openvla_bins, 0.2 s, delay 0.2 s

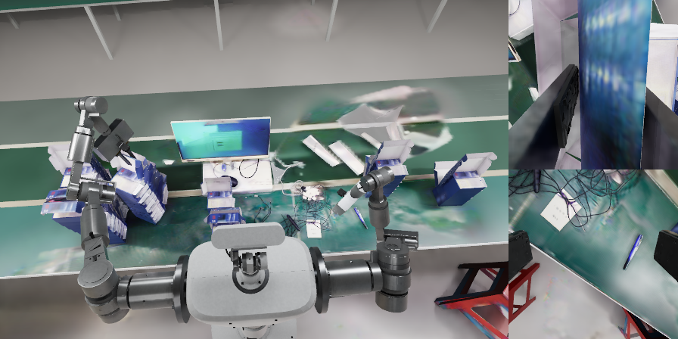R 401 157 1361, 0 34 94, 72 -65 24, 94. L -546 -42 1326, 24 61 76, -41 77 -48, 26. Camera 1556, -1 -53 -85

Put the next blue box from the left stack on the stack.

128 128 128 128 128 128 252 126 132 131 127 128 128 22
